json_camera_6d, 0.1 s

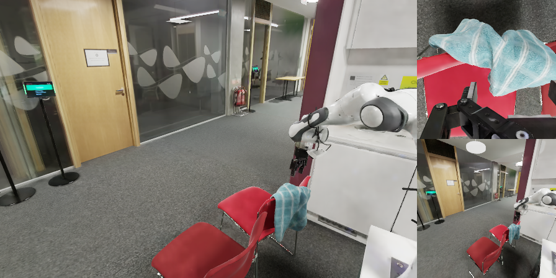R 498 204 1196, -11 96 27, -76 9 -65, 88. Camera 1498, -1 -93 -37
{"arm": {"position": [0.498, 0.204, 1.196], "rotation": [0.645, 0.271, -0.714, -0.756, 0.095, -0.648], "gripper": 0.088}}

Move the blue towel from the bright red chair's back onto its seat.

{"arm": {"position": [0.496, 0.202, 1.201], "rotation": [0.652, 0.275, -0.707, -0.748, 0.079, -0.659], "gripper": 0.088}}
